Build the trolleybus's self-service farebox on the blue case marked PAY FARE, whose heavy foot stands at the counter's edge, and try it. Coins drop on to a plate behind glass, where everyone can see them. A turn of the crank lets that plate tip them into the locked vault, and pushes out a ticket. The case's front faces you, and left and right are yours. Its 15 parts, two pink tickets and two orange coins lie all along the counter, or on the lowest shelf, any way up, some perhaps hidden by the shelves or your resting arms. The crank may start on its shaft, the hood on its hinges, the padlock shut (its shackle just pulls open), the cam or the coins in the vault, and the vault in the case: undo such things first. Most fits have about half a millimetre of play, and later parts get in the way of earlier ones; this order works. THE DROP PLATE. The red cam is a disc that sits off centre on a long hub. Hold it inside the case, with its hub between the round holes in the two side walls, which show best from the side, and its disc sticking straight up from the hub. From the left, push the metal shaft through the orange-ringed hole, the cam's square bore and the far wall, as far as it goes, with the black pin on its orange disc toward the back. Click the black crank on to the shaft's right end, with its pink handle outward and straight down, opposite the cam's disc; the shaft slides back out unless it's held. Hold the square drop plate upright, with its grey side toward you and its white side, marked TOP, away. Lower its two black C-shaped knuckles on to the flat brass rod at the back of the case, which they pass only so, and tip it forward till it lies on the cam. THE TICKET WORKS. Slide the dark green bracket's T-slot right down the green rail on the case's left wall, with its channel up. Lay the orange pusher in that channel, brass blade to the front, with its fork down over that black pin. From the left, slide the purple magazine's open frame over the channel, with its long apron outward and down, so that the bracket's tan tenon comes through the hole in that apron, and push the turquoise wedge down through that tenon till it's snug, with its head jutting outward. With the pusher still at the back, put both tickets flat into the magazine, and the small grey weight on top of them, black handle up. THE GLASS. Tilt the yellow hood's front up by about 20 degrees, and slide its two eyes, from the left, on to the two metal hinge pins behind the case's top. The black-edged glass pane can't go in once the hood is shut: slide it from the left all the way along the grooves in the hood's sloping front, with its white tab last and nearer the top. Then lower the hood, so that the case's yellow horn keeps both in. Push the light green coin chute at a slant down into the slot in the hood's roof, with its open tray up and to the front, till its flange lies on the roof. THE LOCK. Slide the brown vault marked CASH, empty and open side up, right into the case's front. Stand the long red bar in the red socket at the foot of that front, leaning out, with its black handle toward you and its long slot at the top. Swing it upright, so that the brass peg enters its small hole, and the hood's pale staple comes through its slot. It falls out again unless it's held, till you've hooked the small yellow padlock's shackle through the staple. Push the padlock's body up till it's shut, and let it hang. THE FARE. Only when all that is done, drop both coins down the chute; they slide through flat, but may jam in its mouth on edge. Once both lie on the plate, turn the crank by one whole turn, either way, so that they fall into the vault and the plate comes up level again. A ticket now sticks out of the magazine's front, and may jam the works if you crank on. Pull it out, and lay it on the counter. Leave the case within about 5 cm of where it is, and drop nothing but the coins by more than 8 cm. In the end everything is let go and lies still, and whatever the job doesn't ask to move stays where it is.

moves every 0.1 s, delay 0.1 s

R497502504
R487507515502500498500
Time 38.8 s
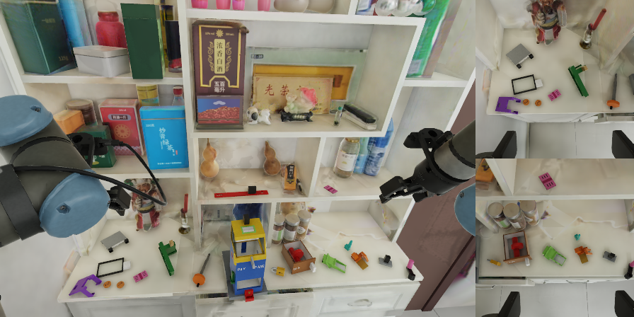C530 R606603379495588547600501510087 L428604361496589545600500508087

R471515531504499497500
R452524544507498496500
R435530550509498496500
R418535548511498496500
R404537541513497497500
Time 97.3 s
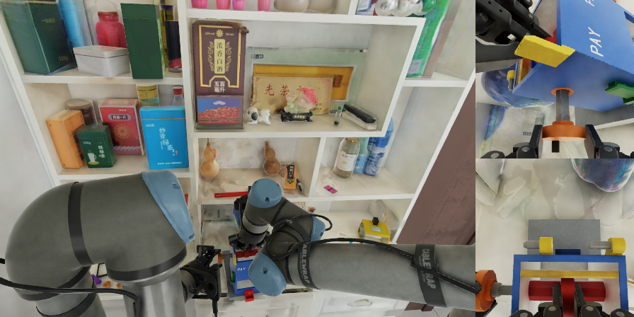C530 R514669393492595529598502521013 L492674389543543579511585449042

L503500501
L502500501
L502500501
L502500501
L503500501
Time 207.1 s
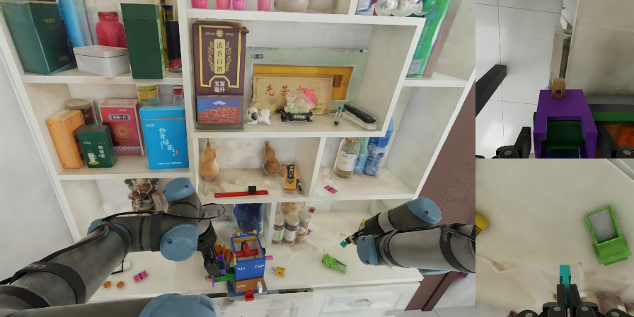C530 R610683418469586540421500439006 L491673378527596505480501598064

R500498501
R500498501
hold
hold
hold
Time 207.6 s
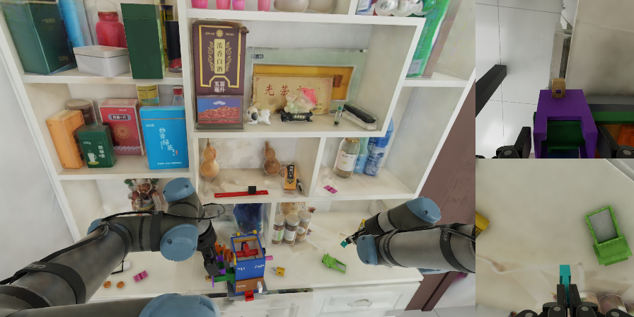C530 R611682419469587540421500439006 L491673378527596505480501598064

R486495500503496501493
R450481498509485503493
R401462488518470507493
R363445469525457510493
R403461472518469508493
R400455455520466509493
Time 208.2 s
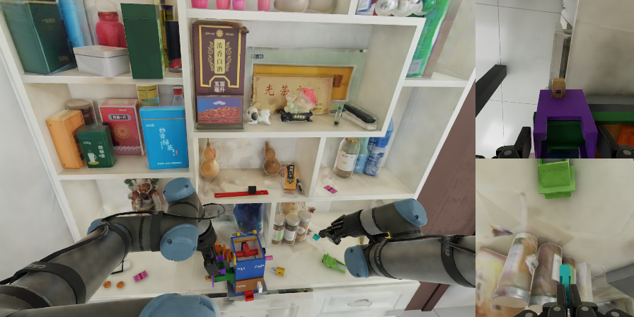C530 R576668412446573542448510415006 L491673378527596505480501598064

R397449434522462511493
R410456439519466509493
R431461435518470509493
R446466437516474509493
R446466434516473510493
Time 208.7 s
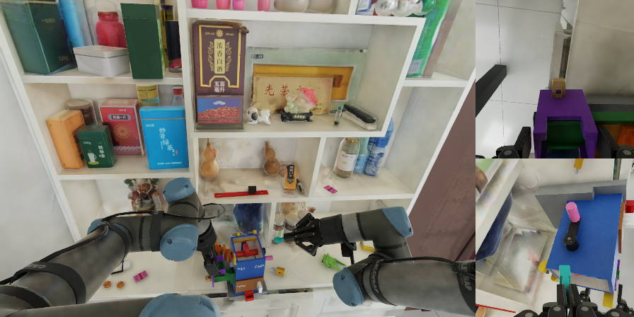C530 R539649387419553526490532406006 L491673378527596505480501598064

R478485469507488505493
R495498492502497501493
hold
hold
hold
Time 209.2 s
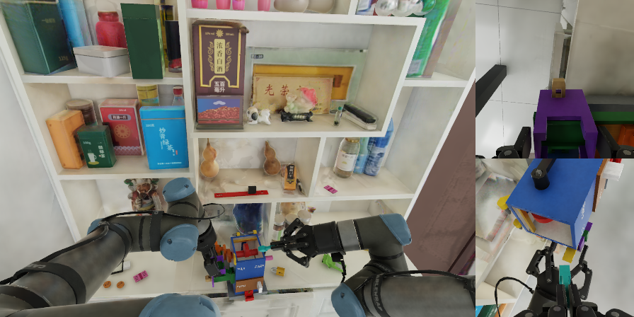C530 R530643374412545517504542409006 L491673378527596505480501598064

R476508489503490500493
R432523466509472500493
R415530454511465501493
R444522468507477501493
R484508490502493501493
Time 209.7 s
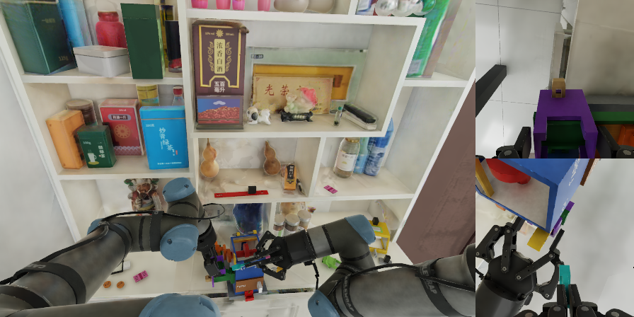C530 R509650363410544495529550418006 L491673378527596505480501598064

R500500501
hold
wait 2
L500496500498499499500
L497487500496494498500
L495473500492487496500
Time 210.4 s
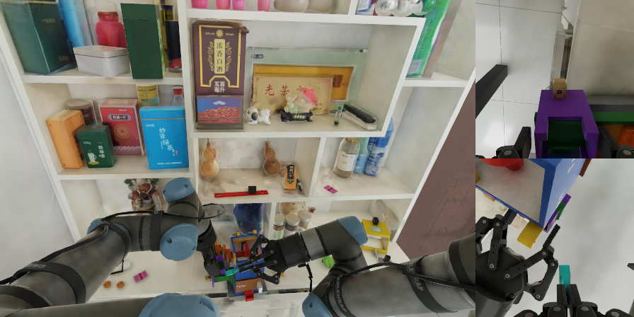C530 R507651362410543493531551420006 L491672378528596503479503598064

L492460498489481494500
L491450496486478492500
L491445493484476492500
L493443491484476492500
L495446489485478493500
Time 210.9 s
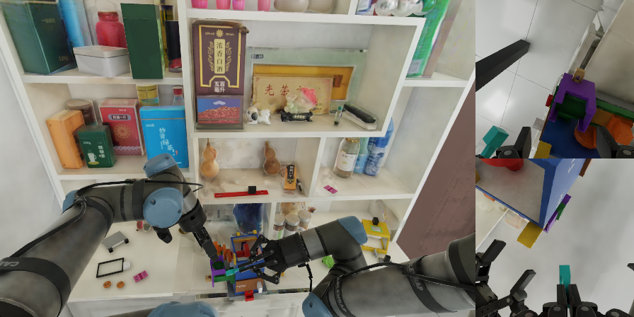C530 R507651362410543493531551420006 L487653376538592494452525584064

L496456490489482495500
L498470493493489497500
L499486497497495499500
L500495499
hold
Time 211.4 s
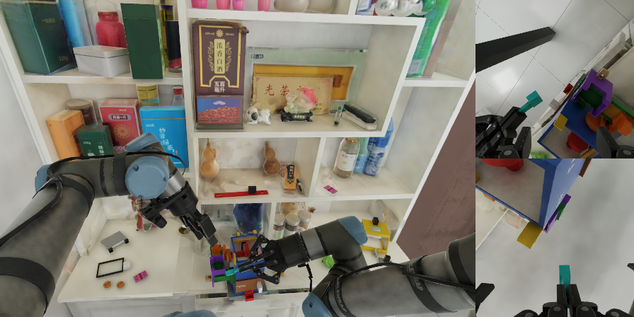C530 R507651362410543493531551420006 L486639372545589490438539568064

hold
hold
L500506495496496497500
L502525482483486489500
L506545464465472477500
L513551454448458466500
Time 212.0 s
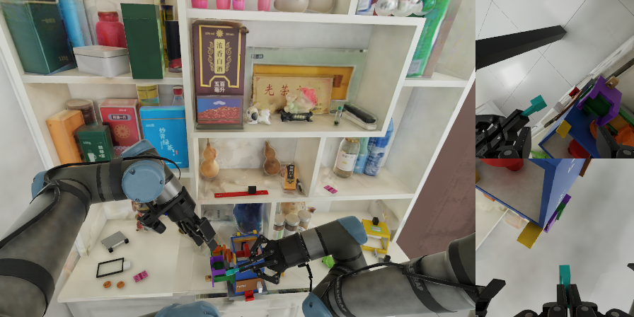C530 R507651362410543493531551420006 L487644368554583485436553556064

L518540456438448459500
L519523471432443456500
L513509490432444455500
L504501506438450458500
L496499513450460465500
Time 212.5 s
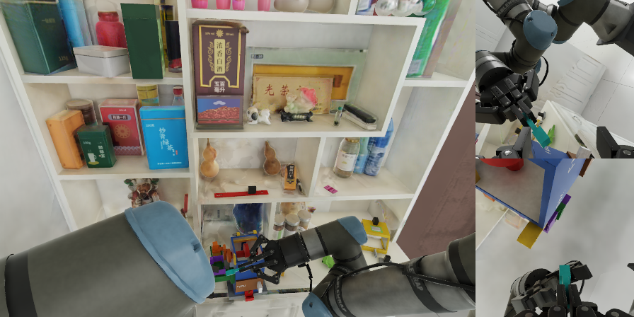C530 R507651362410543493531551420006 L494656355599513503491580441064

L494499511468475477500
L496500506486488489500
L499500502497497497500
hold
hold
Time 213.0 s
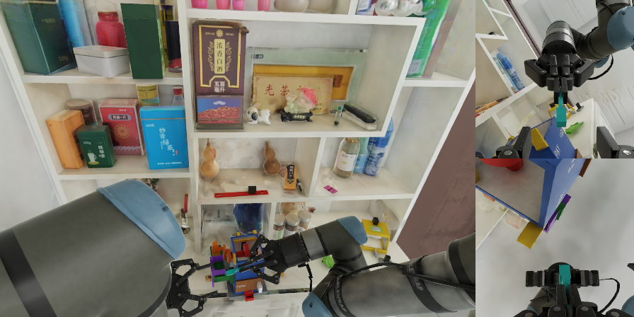C530 R507651362410543493531551420006 L492656358594492532532551420064

hold
hold
L504500501500500500464
L508500502500500500464
L510499503500500500466
L509499503500500500481
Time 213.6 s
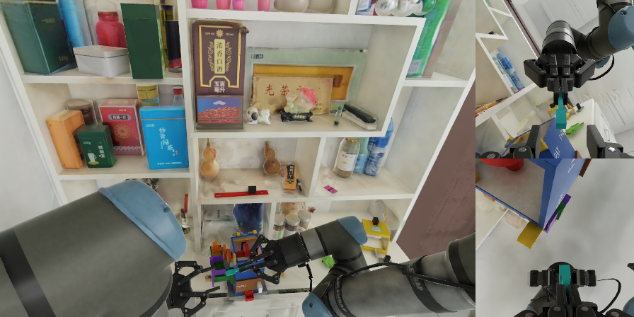C530 R507651362410543493531551420006 L494656359594492533532550420039

L507499503
L506500502
L506500502
L506499502
L504499502
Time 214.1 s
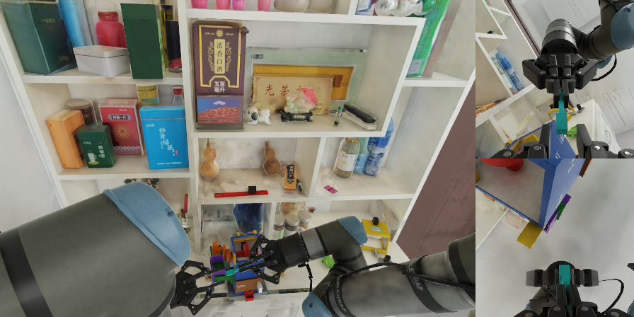C530 R507651362410543493531551420006 L497656360594492533532550420028

L503499501
L503500501
L504500501
L504500501
L504500501
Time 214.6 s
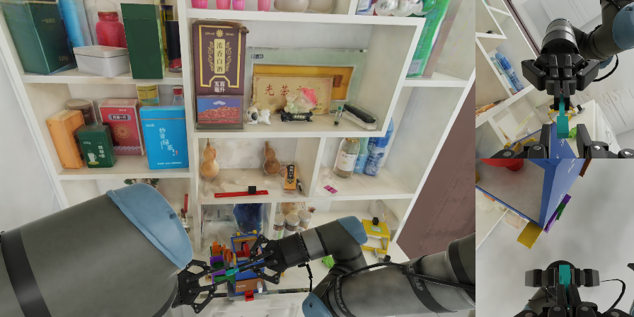C530 R507651362410543493531551420006 L499655361594492533532550420028

L503500501
L503500501
L502499501
L503499501
L502499501
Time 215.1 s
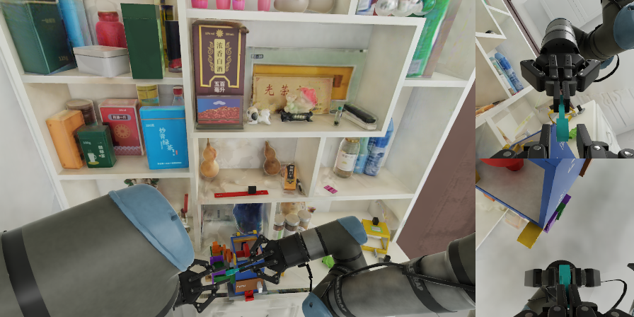C530 R507651362410543493531551420006 L500655361594492533532550420028

L503500501
L502500501
L503500501
L503500501
L503500501
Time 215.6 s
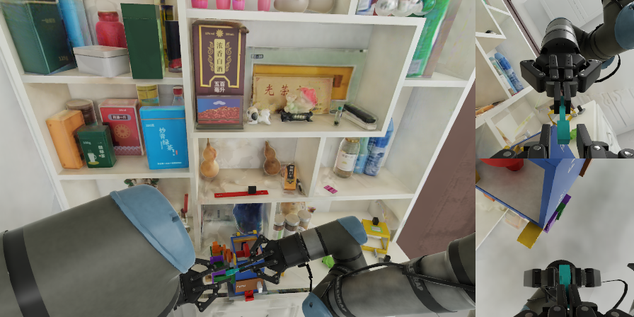C530 R507651362410543493531551420006 L501655362594492533532550420028

hold
hold
hold
hold
L500500500500500499472
L500500500500500499472
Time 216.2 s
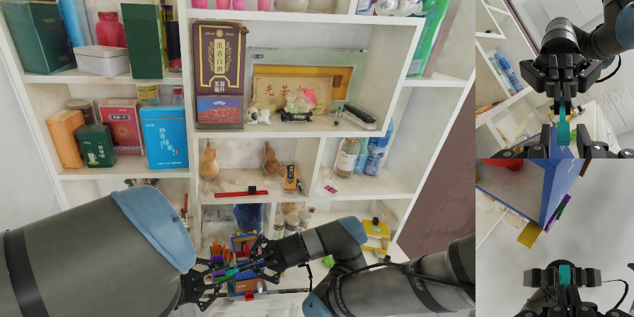C530 R507651362410543493531551420006 L502655362594492533532550420027

L500500500500500499474
L500500499500500500488
L500500499500500500488
L500500499500500500488
hold
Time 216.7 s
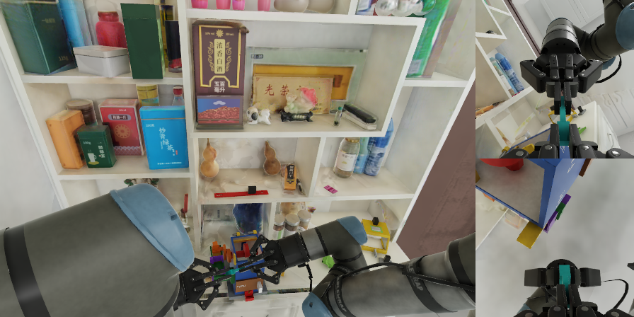C530 R507651362410543492531551420006 L502655362594492533532550420012

hold
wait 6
R500500500500500500514
R500500500500500500514
R500500500500500500514
hold
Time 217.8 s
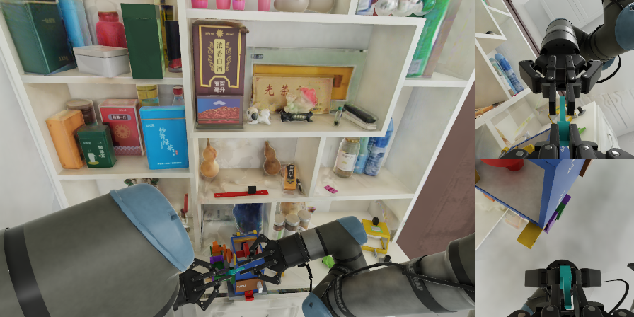C530 R507651362410544493531551420018 L502655361594491532532550420012

hold
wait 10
R510497502499501499500
R530492505497502498500
R539488506497503498500
R526492503
